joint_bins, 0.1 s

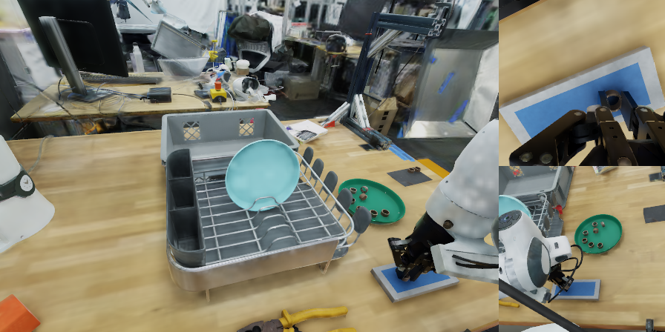R joints 27 17 -1 -162 8 182 37, 320 144 32, 3 1 -100, 35 94 2, 18. Camera 125 539 480, 79 -20 -58, -21 -98 5

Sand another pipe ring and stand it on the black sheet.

130 127 126 128 128 126 129 0
